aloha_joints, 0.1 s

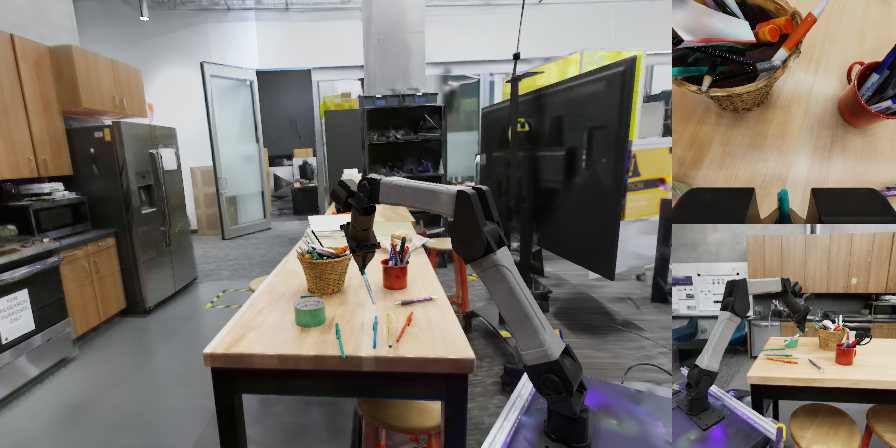R joints -5 123 129 -63 24 26, 491 -94 124, 46 -45 -77, -63 -77 7, 6. Camera -58 659 425, 63 -75 -19, -77 -64 -4
[-0.084, 2.150, 2.252, -1.101, 0.423, 0.450, 0.08]

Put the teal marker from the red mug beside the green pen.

[-0.064, 2.163, 2.238, -1.169, 0.317, 0.590, 0.01]
